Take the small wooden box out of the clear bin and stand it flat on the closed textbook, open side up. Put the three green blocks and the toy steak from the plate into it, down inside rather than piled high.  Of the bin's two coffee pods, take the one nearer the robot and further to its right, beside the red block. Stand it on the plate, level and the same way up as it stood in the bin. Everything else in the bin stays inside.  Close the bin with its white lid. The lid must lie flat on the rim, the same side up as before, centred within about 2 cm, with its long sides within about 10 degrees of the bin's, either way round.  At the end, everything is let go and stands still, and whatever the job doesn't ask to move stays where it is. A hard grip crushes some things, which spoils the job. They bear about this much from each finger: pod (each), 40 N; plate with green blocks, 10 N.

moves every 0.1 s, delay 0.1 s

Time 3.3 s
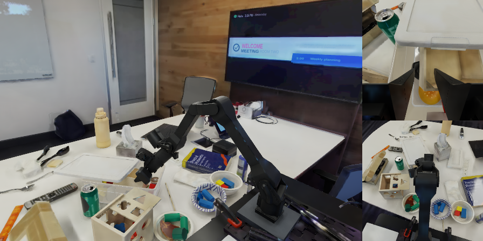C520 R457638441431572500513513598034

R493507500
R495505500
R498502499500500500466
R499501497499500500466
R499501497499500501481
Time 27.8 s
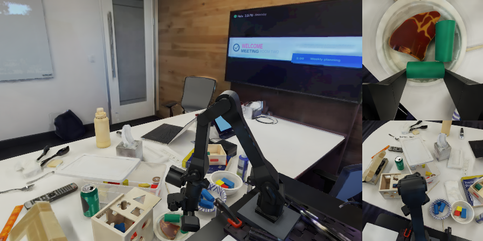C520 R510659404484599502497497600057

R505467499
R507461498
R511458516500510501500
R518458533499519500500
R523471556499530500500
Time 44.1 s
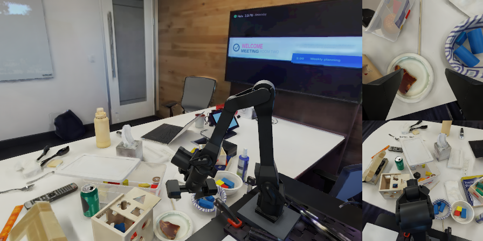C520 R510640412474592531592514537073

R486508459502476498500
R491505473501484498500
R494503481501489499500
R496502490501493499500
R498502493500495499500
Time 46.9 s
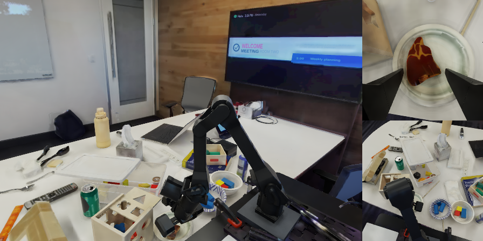C520 R499659399467592522572509569073

R497504501
R498503501
R499503501
R498503501
R499503500
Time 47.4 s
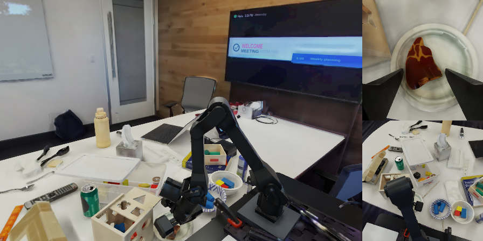C520 R499661399467592522572509569073

R499501500500500501483
R500500500500500501483
R500500500500500500493
R500500500500500500494
R500500500500500500494
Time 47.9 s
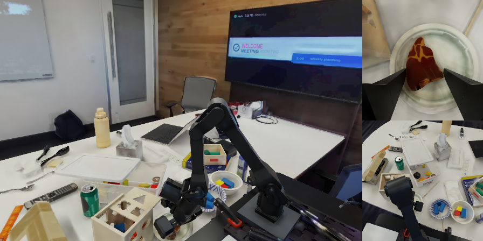C520 R498661399467592522572510569063

R500500500500500500494
R500500500500500500504
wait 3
R504490497
R507481495
R510470492
R510463491
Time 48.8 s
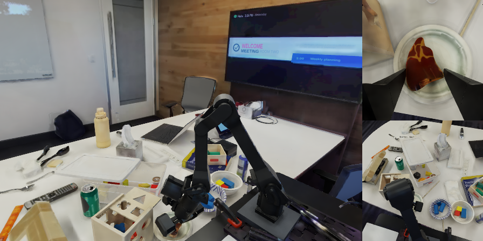C520 R500656398467592522572510569063

R518460510500507500500
R525462530500514499500
R529474554501523499500
R529485568501527499500
R530490575501528499500
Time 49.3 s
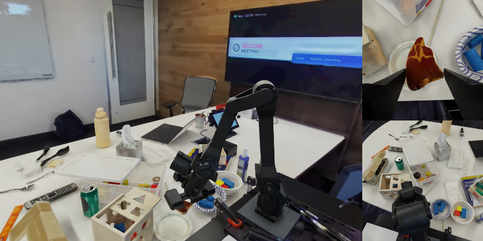C520 R510640411474592529586508551063

R529490574501527499500
R530490573501525499500
R530489574501524499500
R530489574501522499500
R530489573501520499500
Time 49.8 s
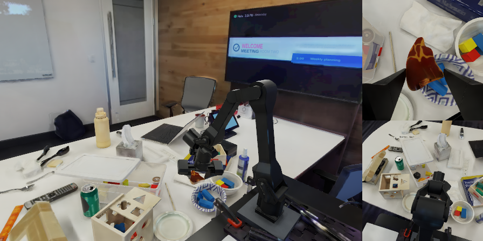C520 R524635447491592539599507508063

R530489573500517499500
R530489573500515499500
R530488573501514499500
R530489572500513499500
R529489571500511499500
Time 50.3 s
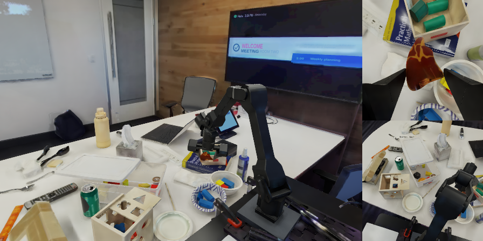C520 R539631484503592540598505480063

R529489570500509499500
R524497559500507499500
R520504548500505499500
R510520527
R505531512
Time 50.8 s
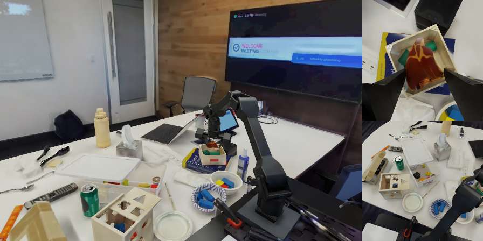C520 R550631513510592538594503467063

R501529503
R500521501
R500511501
R500508501
R500504500500500500514
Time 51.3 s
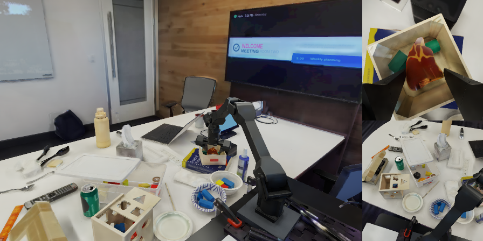C520 R551642514510592538594503467063

R500500500500500500514
R500501500500500500509
hold
hold
hold
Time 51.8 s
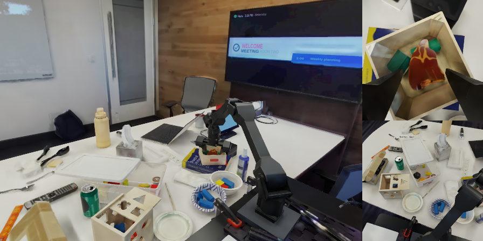C520 R551643514510592538594503467075

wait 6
R500489500
R500479499
R487471490498494497494
R474468481497488494494
R456481469495479491485
R445494461493472489490
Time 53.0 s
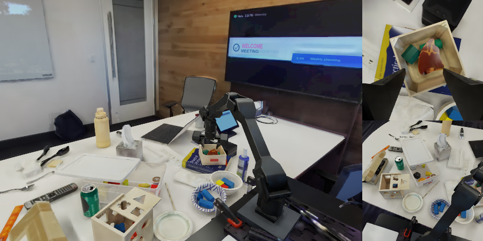C520 R544631510510592537598498478063

R440501457492469487483
R439500457493469487493
R441499458494469487483
R441499458494468487493
R440499458495467487482
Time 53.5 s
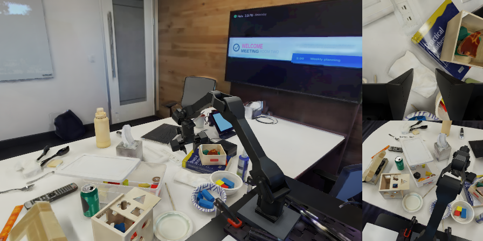C520 R514630489511594531592478532032

R440499458495467487493
R441499459496468486483
R442498460496469486495
R453509468497475489488
R464520475498481492500
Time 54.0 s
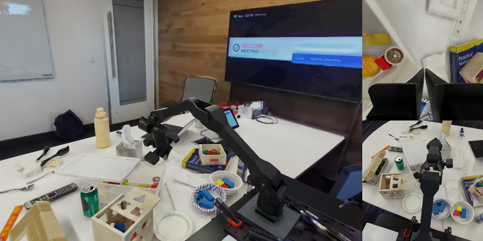C520 R485630469515594531554466577001

R482532488499490496500
R493536496500496498500
R499529501
R500521501
R500512500
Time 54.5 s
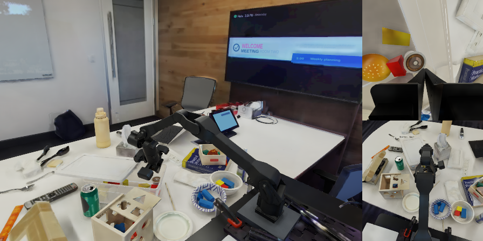C520 R478644464516594531541465584000

R500508500
R501504500
hold
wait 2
R501502500
R501504499
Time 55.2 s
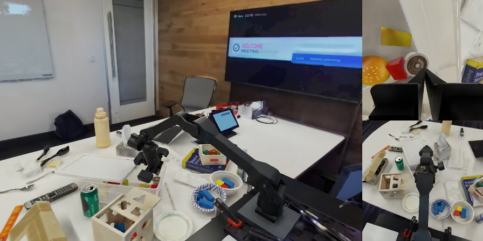C520 R478647464516594531541465584000

R501505499
R501505500
R501503500
R501503500500501500500
R501504500
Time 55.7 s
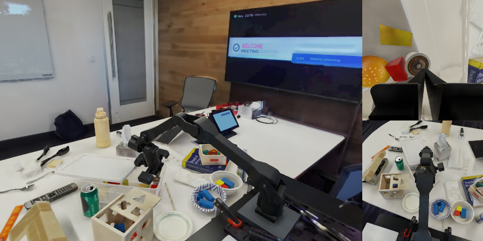C520 R479649464516594531541465584000

R501505500
R501505499
R501505499
R500504499
R501505500
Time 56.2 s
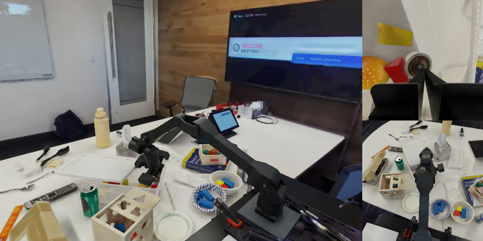C520 R479651464516594531542465584000

R500504501
R500504501
R500505500
R500505500
R500500500
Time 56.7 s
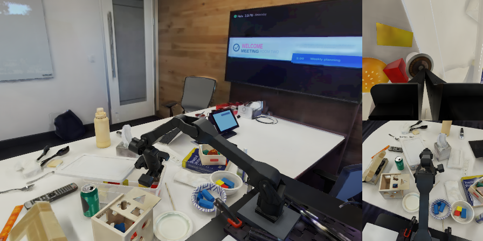C520 R479652464516593532542464583000

R500500500
R500502500
hold
R501502500
R498502498500500502500
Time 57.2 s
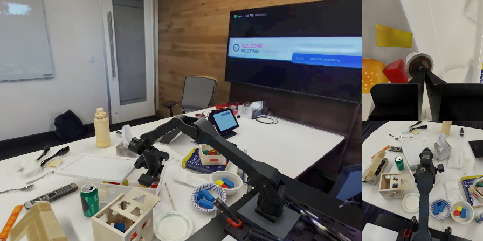C520 R479652465516593532542464583000

R495502497499500504500
R493502496499499505500
R492501496499499505500
R491501495499499506500
R491502495499499506500
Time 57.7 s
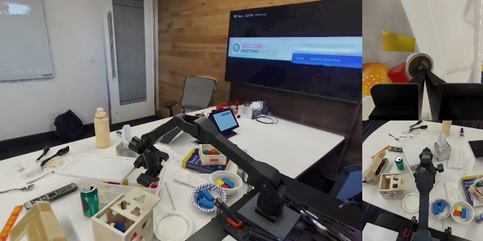C520 R476652464509594532544467584000

R492502495500499506500
R492501495500500506500
R492502495499500505500
R491502495499499505500
R492502495499499505500
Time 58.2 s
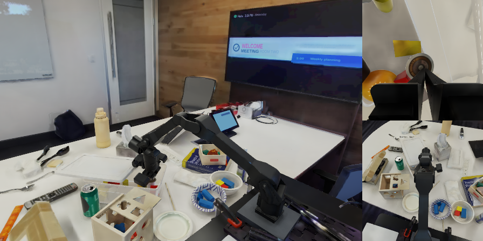C520 R472652463499595532547472584000

R491502494499499506500
R493502495499499505500
R495501496500499504500
R498497496
R500492496
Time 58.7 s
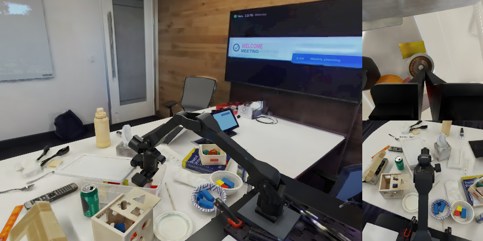C520 R469652461491594532548476584000

R499491494499500500540
R498492492499500500540
R499495493500500500540
R499498494500500500530
R500499497500500500512
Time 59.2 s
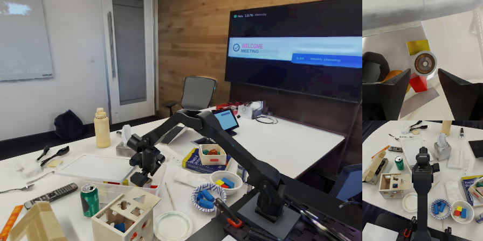C520 R468649457491595530548477585051

R500499500500500500505
hold
hold
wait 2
R498504504501501501500
R497509507502501502500
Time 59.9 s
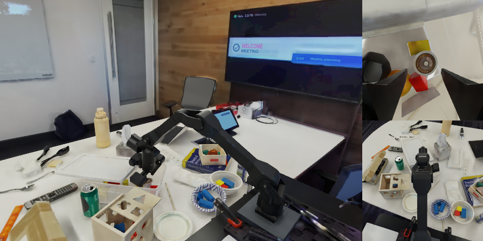C520 R468649457491595531548477585059

R497510507
R499510505
R499509504
R498508503
R499507503
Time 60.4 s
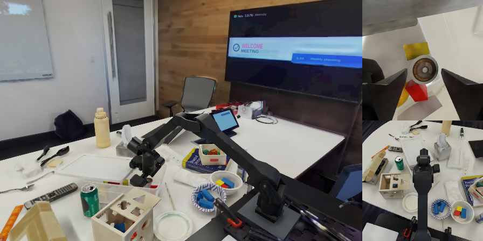C520 R467653460490594532549477584059

R499505502
R500503501
hold
R500501500500500500495
R500501499500500500495
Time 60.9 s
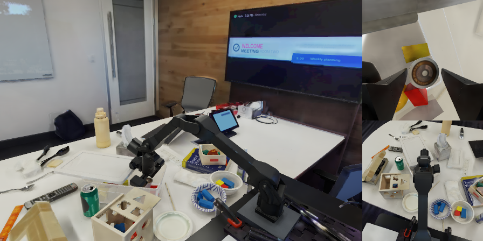C520 R467655461489594533549477584058

R500501499500500500492
R500501500500500500492
R501501500500500500495
R501501499500500500492
R500500500500500500495
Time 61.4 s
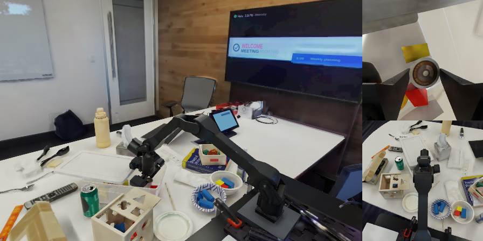C520 R467655461489594533549477584049

R500500500500500500495
R500500500500500500506
hold
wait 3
R500492500
R500483499
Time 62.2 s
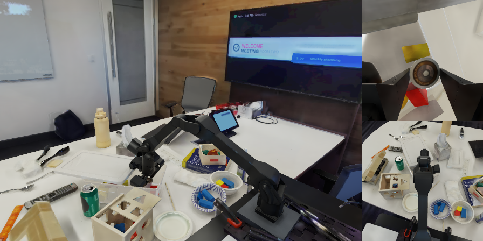C520 R467655461489594533549477584048

R501477499
R501475500
R501470500
R502466500
R503458501
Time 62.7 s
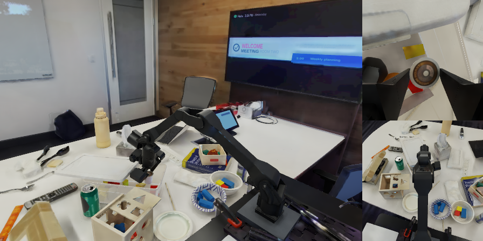C520 R467644460490594532549477584048

R504453500
R509455491500497500500
R514461482500493500500
R524482463499485500500
R531498449499479499500
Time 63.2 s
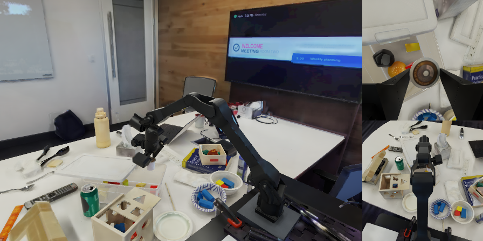C520 R472624455488594531543477587048

R534506443500476499500
R533504443500475500500
R533504443501475501500
R532507442501474501500
R527515442501472501500
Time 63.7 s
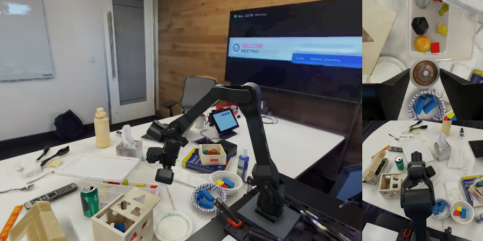C520 R488625430477595523508478597048

R522522443501471501500
R515531455501476501500
R509536467501482501500
R503536483501491501500
R500536492500496501500
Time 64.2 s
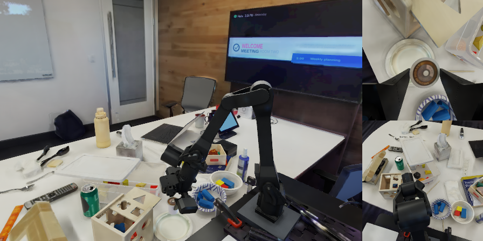C520 R499638405468594512465477591048

R499527499
R499519500
R498511501
R498507500
R499502500
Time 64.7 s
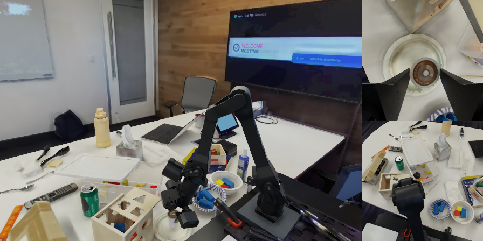C520 R499650403468594511464477590048

hold
R498499501
hold
R498499501
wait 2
R499501500
R500503500
R499504500
R500505500
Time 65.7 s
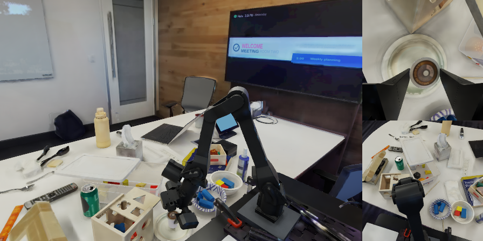C520 R499651404467594511464476590048

R500505500
R500505500501499499500
R500505500
R499504500
R499503500
